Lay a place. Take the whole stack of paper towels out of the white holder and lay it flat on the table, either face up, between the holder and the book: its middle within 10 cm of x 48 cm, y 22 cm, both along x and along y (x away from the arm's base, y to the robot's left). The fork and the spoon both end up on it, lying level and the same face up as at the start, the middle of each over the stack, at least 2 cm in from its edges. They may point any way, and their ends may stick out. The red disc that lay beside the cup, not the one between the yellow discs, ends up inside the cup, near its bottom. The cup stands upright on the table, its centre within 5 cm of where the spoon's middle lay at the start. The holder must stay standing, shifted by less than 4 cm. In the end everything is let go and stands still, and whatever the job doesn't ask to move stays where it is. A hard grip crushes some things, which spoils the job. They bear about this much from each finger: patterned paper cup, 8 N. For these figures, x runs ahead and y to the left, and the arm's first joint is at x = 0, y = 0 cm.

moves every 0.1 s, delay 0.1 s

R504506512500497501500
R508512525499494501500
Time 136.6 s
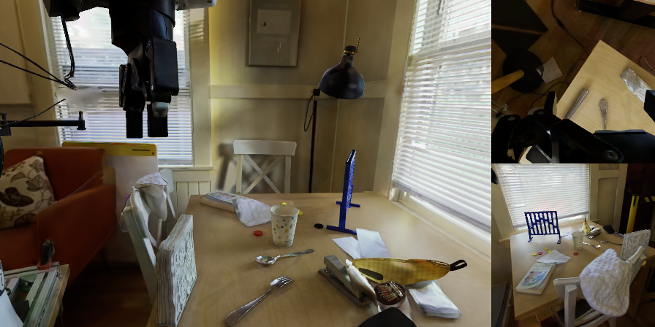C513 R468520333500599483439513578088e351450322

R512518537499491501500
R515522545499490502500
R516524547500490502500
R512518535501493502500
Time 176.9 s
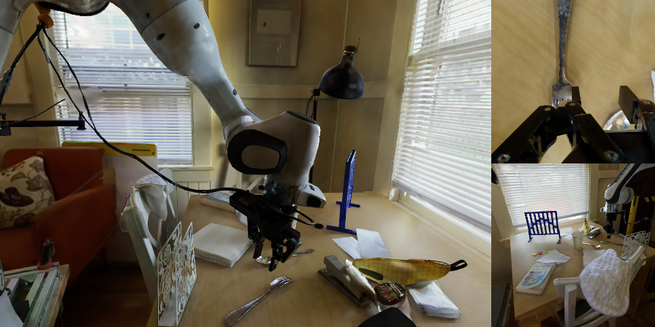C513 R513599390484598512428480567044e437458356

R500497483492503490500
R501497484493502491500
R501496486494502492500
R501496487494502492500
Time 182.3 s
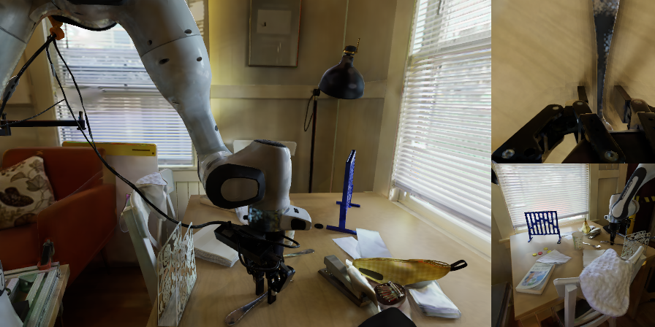C513 R513614381500600499431501573032e440462361

hold
hold
hold
R499500500500499500468
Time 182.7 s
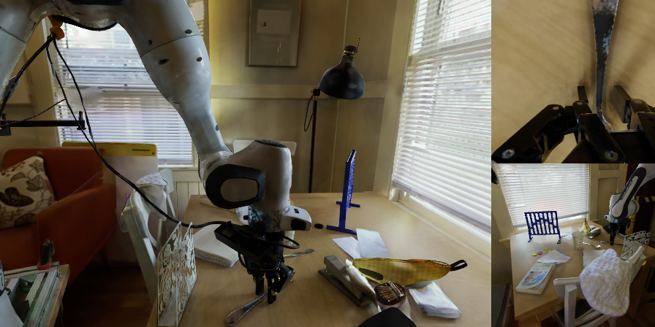C513 R513614381500600500431500573032e440462361

R499500500500499500468
R499500499500499500472
R499501497500500500482
R499501497500500500492
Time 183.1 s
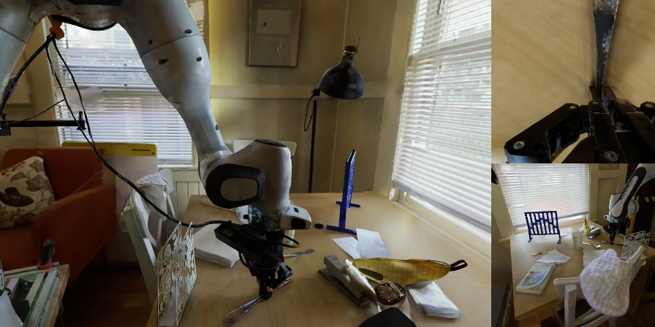C513 R513614382500600500431500572008e440462361

R499501497500500500493
R499501497500500500493
R499501497
R499501497
R499501497
R499501497
R499501497
R499501497
R498487499
R498473500
R494469514500498500493
R489466528499496501493
R485468537499494501493
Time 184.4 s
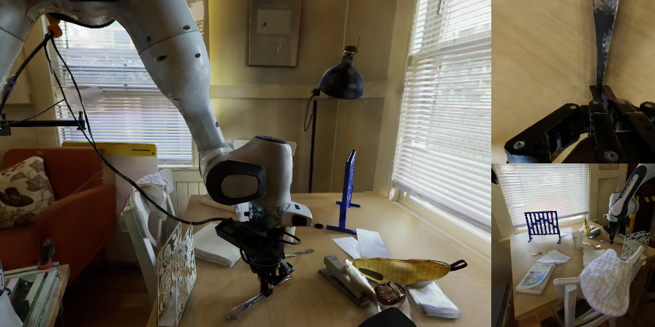C513 R514612383501600501430500571008e438461361

R482474545499493501493
R481479546498494500493
R482483545498494500493
R486485533497496500493
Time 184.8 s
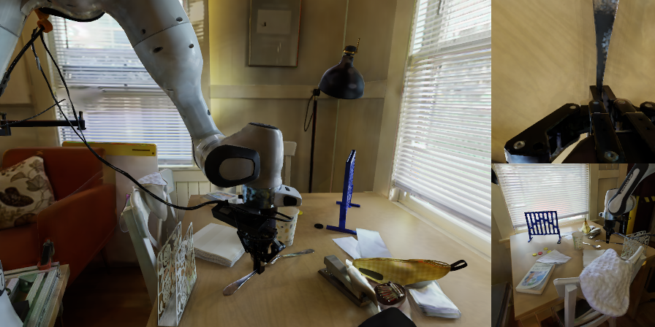C513 R509607397500600503424498566008e434459363

R485486531497496500493
R483485531497496500493
R479485535497495500493
R482485529497496500493
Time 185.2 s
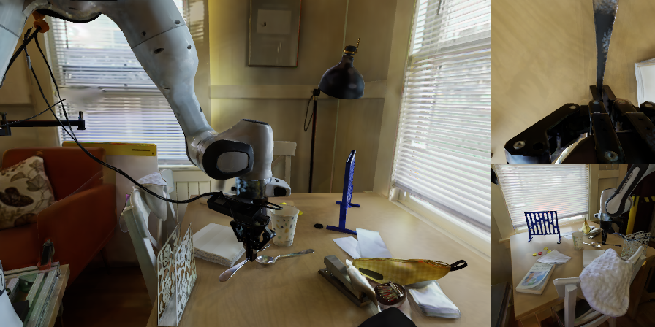C513 R505606408499600503421498561008e432458366

R477485529497496499493
R474485528497496499493
R469485529497495499493
R473485522497497499493
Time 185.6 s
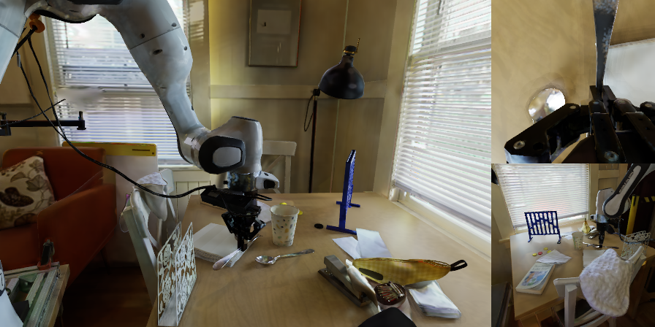C513 R499605418499600503417498556008e430458369

R468485520497496499493
R465485518497496499493
R460485519497495499493
R465486515497497499493
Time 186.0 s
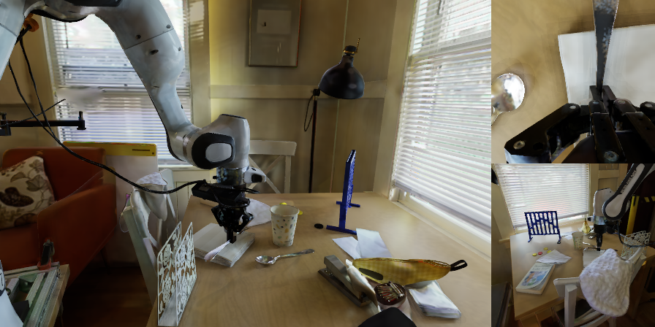C513 R490604427499600503414498551008e427458371

R468489513497497499493
R472491509497498498493
R476493507497498498493
R478493506498498498493
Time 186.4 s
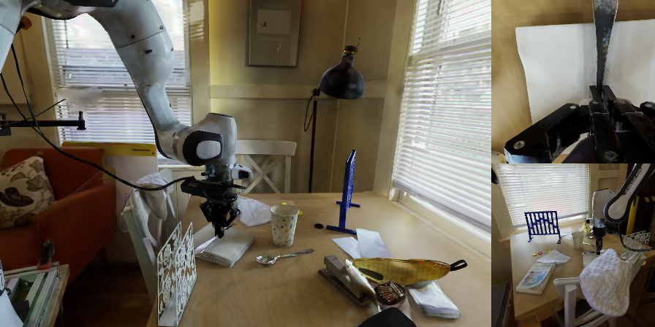C513 R481604433498600502411497546008e424457373

R484492504498499498493
R489495501498500497493
R494498499498501497493
R496500498499501497493
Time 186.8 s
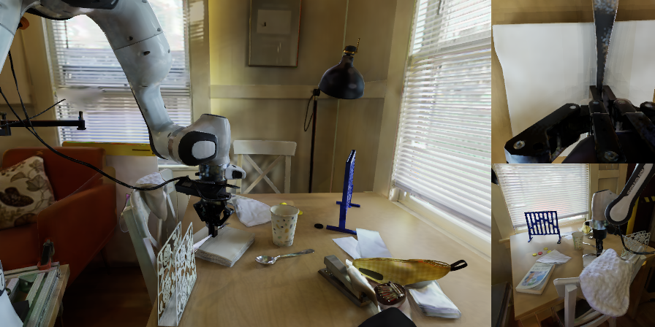C513 R477605435497600501410497544008e423457374

R497502498499501497493
R498504500499501497493
R498506501499501497493
R498505502499501497493
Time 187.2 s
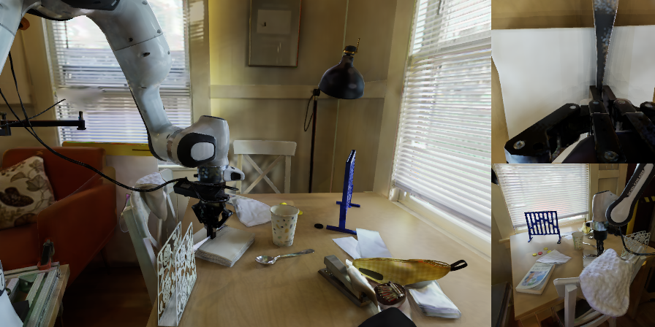C513 R476606435497600500410497544008e423457374

R499502502500501496493
R500499502500501496493
R500498502500501497493
R500497501499501497493
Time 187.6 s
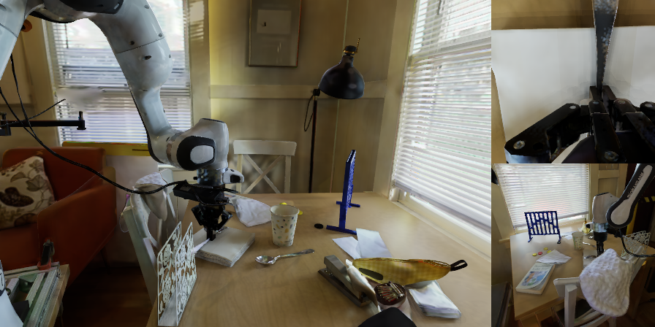C513 R476608435497600501410497544008e424458375

R500497501499501497493
R499498501499501497493
R499498501
R499498499
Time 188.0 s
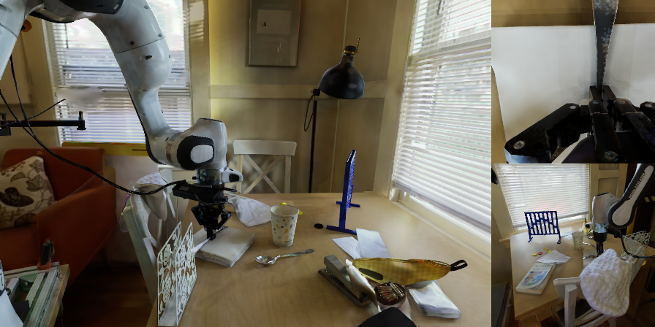C513 R476608436499600500410499544008e424458375

R500498498
R501498497
R501497497
R501497497
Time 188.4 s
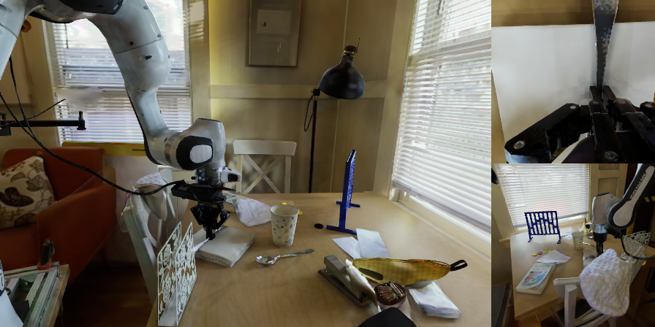C513 R475608436500600500411500545008e423458375

R500498498
R500498499
hold
hold
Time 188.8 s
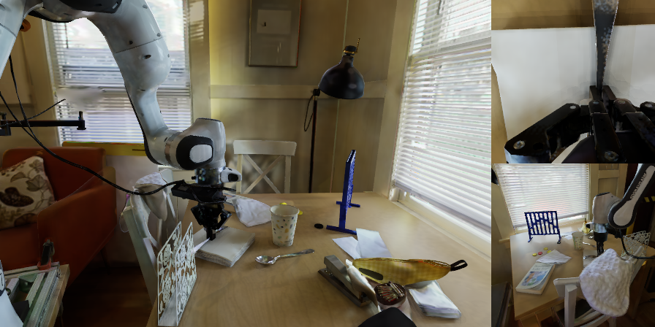C513 R476608435500600500411500545008e423458375

hold
hold
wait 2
R499500500500500500519
R499500500500500500519
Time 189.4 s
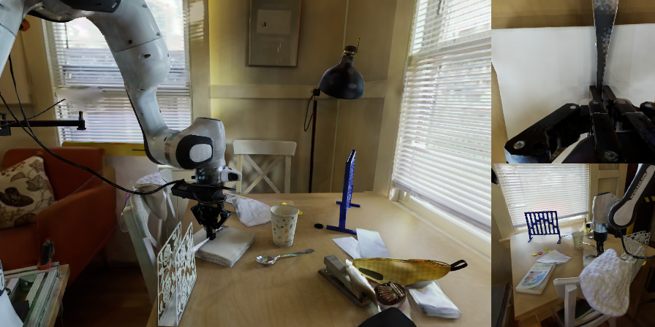C513 R476607435500600500411500545008e423457375

R500500500500500500518
R500500500500500500508
hold
hold
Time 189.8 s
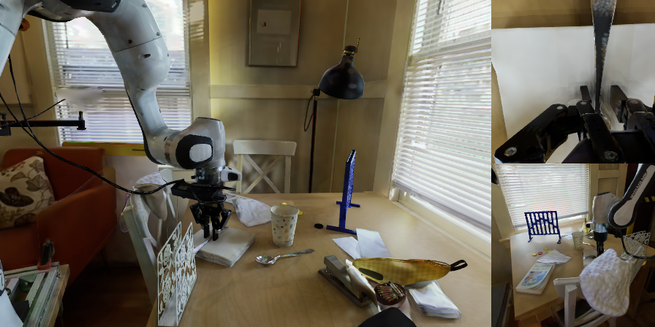C513 R476607435500600500411500545027e423457375

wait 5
R501488500
R501476499
R514470495501505500500
R525469489502510500500
R525476488502511500500
R531485486502514500500
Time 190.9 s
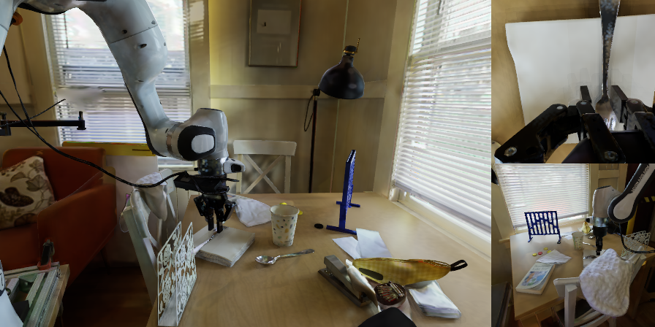C513 R481600435503600502412502548027e421455372

R534492487503516501500
R534496490503516501500
R540498491504517500518
R544500493504518500518
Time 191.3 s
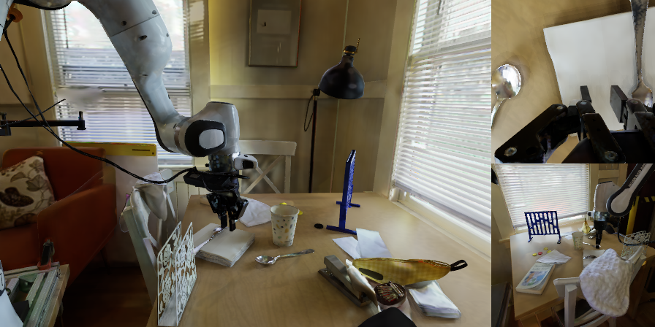C513 R491596429505600503420502559029e422453369

R542502495504518500514
R545507496504518499500
R547510496504518499500
R545512498504517499500
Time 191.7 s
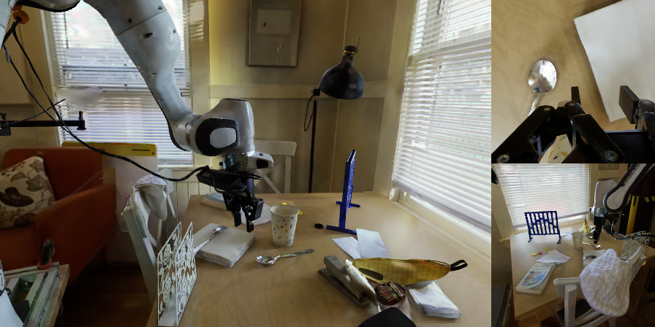C513 R502594425508600505430502572045e424454368

R546514498504517498500
R543515499504516498500
R539515501504514498500
R534514502504512498500
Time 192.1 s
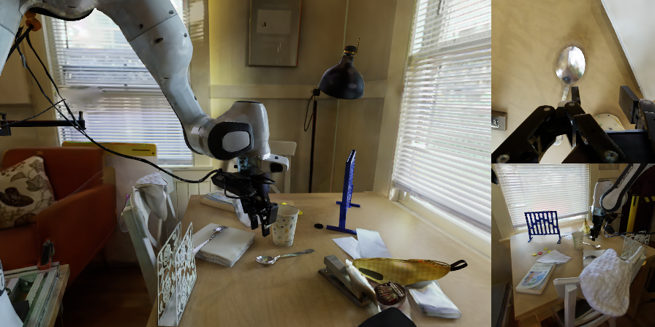C513 R513595421512599505442502581045e428457369

R528513504504509499500
R524512504503508499500
R521511504503507499500
R520510504503507499500
